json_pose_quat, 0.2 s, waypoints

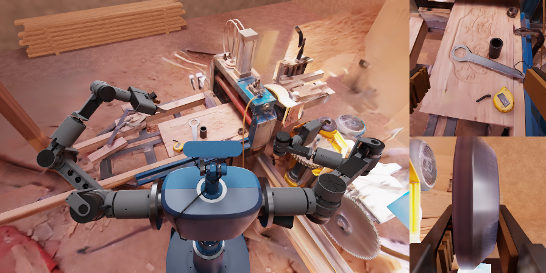R 428 -577 185, 51 -86 0, 1 0 100, 21. L 481 219 282, 36 -67 -65, -88 -48 0, 65. Camera -321 27 992, 65 -1 -76, -2 -100 0
{"right": {"position": [0.428, -0.577, 0.185], "rotation": [0.682, 0.683, 0.189, 0.183], "gripper": 0.021}, "left": {"position": [0.481, 0.219, 0.282], "rotation": [0.214, 0.779, -0.465, 0.362], "gripper": 0.065}}

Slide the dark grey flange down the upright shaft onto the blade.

{"right": {"position": [0.427, -0.580, 0.140], "rotation": [0.681, 0.685, 0.189, 0.177], "gripper": 0.000}, "left": {"position": [0.480, 0.217, 0.282], "rotation": [0.214, 0.779, -0.467, 0.360], "gripper": 0.066}}
